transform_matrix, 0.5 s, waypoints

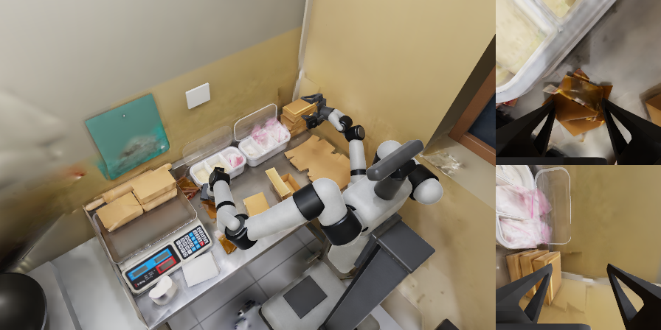R 535 -238 265, 94 27 -22, 23 -1 97, 89. L 501 249 30, 19 -21 -96, -72 -69 1, 72. Camera -211 623 1251, 50 -38 -78, -60 -80 1
right matrix: -0.264 0.234 0.936 0.535 0.962 -0.009 0.274 -0.238 0.072 0.972 -0.223 0.265; gripper: 0.089
left matrix: 0.665 -0.723 0.188 0.501 -0.691 -0.691 -0.211 0.249 0.283 0.010 -0.959 0.030; gripper: 0.072

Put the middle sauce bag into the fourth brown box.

right matrix: -0.264 0.233 0.936 0.535 0.962 -0.010 0.274 -0.238 0.073 0.972 -0.222 0.265; gripper: 0.090
left matrix: 0.647 -0.741 0.182 0.492 -0.711 -0.672 -0.207 0.241 0.276 0.005 -0.961 0.073; gripper: 0.070
